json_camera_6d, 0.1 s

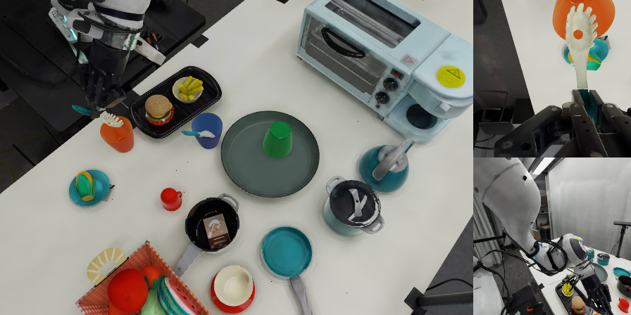R -316 -103 810, -42 77 48, 75 60 -29, 14. Camera 857, 0 -45 -89
{"arm": {"position": [-0.316, -0.103, 0.810], "rotation": [0.510, -0.234, 0.827, 0.748, 0.596, -0.293], "gripper": 0.014}}

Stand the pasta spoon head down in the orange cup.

{"arm": {"position": [-0.316, -0.081, 0.839], "rotation": [0.510, -0.219, 0.832, 0.744, 0.597, -0.300], "gripper": 0.000}}
